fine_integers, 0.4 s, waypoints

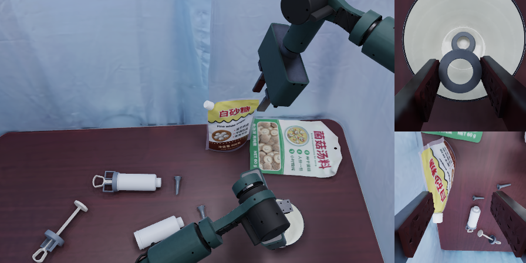R 574 -128 275, -1 24 -97, -100 -6 -1, 44. L 356 -149 92, 10 -32 -94, -98 -19 -4, 30. Camera 88 32 918, 53 -2 -85, -4 -100 0
57395,-12773,27472,-21512,20284,2610,4399,35572,-14936,9230,22493,-18765,4162,2980

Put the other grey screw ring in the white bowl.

57400,-12777,27477,-21541,20266,2673,4468,35223,-16350,4290,22527,-18806,4142,0
